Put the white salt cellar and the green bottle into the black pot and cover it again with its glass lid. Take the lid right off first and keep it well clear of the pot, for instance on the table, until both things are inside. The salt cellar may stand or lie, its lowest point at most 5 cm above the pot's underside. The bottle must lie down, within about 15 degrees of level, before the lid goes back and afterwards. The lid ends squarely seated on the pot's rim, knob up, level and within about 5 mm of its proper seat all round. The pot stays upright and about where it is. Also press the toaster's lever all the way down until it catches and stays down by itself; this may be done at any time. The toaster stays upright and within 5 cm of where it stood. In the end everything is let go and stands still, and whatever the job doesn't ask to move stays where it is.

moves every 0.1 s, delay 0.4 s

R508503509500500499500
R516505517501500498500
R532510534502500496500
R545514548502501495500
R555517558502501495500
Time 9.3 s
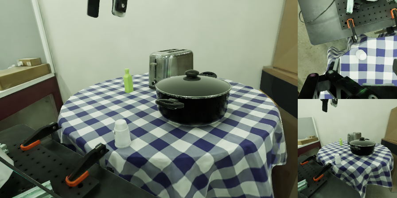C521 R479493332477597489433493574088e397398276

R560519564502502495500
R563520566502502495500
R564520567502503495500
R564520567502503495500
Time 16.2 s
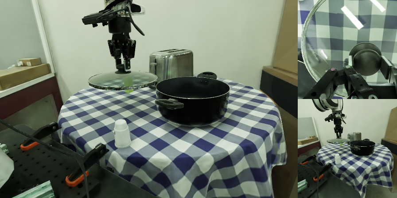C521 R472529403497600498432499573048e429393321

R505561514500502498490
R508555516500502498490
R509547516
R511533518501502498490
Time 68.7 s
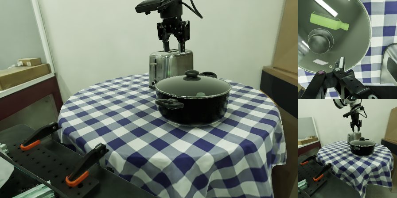C521 R519518412509599510441497581068e443398328

R462492548506498489464
R471495539505499492474
R488497523503500494483
R501497511501501496492
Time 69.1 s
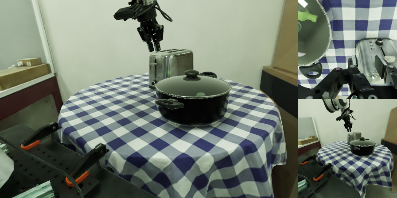C521 R505517429519597518436498577036e439398331

R508497505500502497500
R510496503500502497500
R509496503500502497500
R508497503500501497500
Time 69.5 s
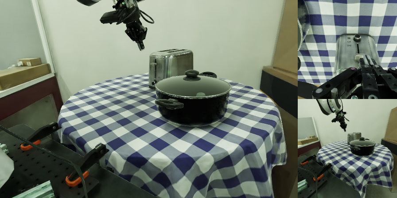C521 R492516443525594525433498574000e436398334

R506498503
R503499502
hold
hold
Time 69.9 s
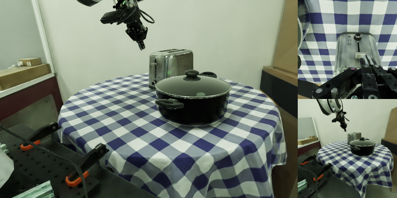C521 R493516443526593525434499575000e436398334

hold
hold
hold
R507510507500502500500
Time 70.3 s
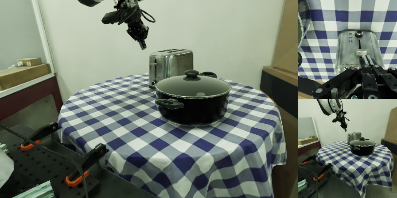C521 R494515444528593525434500575000e436399335

R515521515
R522532523500504500500
R526539529500504500500
R521537526
R515532522
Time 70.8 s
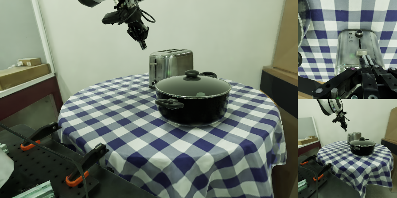C521 R494515444528593525434500575000e436399335

R508529515
R505526510
R503526507
R503527506
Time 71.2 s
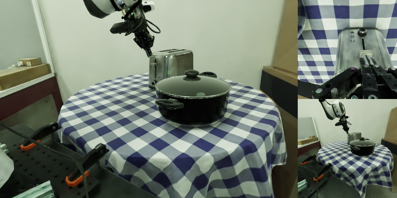C521 R501526449529593522437501578000e442405344

R503529506
R504532507
R505534507
R505535507
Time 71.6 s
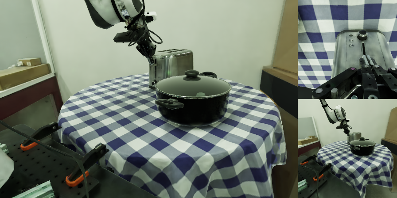C521 R502534451529593522438501578000e444410350

R505529507
R506525507
R506520508
R506516507
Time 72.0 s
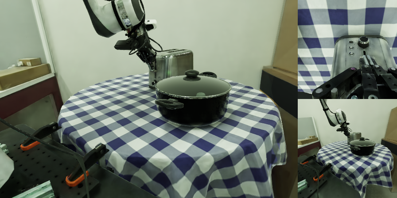C521 R502541451529593522438501578000e445413354

R506517507
R506519507
R506520507
R506522508
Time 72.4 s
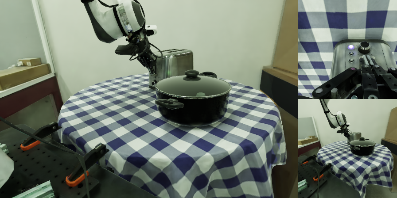C521 R502545452529593522438501578000e446416356

R506524508
R507526508
R507526508
R507526508
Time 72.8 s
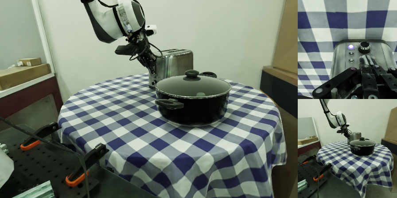C521 R502545452530593522438502578000e445416356

R507526508
R507526508
R507526508
R507526508
R507526508
R507526508
R507526508
R507526508
R503510504
R500494501
R492473494502500501540
R484451487502500501540
R473434478501500501540
R463424467500500502540
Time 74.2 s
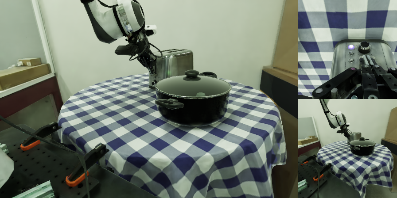C521 R502545452530593522438502578000e445415356

R461432461498500502540
R463443459498500503540
R471465465497500503540
R479482472497500503540
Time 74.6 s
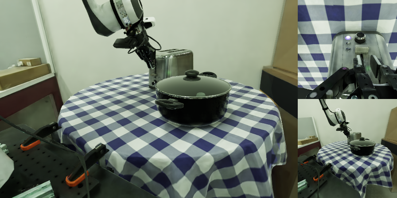C521 R500535453531592525437500578025e443411351

R486494478497499503533
R489500483497499503524
R491500486497499503515
R491499488498499503507
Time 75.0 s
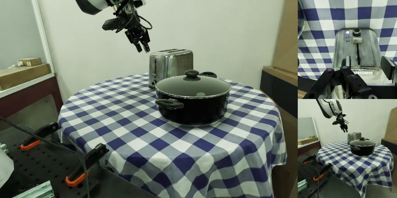C521 R493519447532591525438500579059e436401340

R493497490498499502500
R495496492
R498497494
R500498497
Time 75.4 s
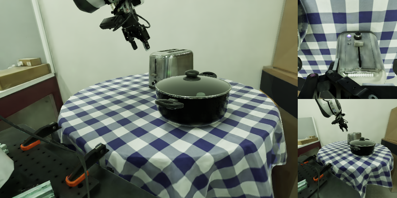C521 R492519445531592524438500579088e435400337

hold
R501501501
R501502502
R501502502
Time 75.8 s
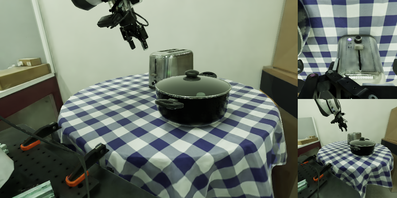C521 R490518442529593523438500578088e434398335

R501502502
R501502502
R501502502
R501502502
R501502502
R501502502
R501501502
R501501503
R501500503
R501500503
R501499503
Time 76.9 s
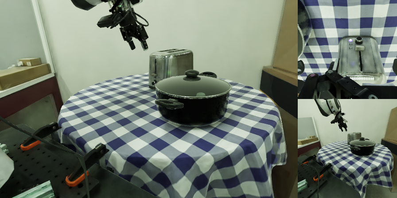C521 R490518441529593523437501578088e434398335

done
